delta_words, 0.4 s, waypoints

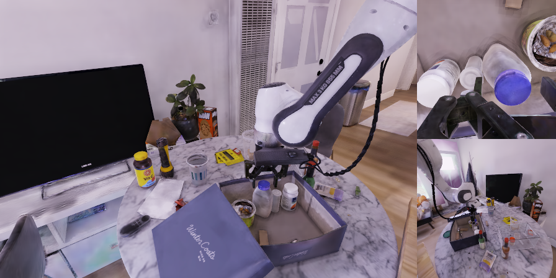R 170 467 552, 0 100 -2, -100 0 1, 70. Camera 600, -2 45 89, 100 5 0

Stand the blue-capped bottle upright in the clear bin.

R right 0 tipaway 1 cw 1 close 44
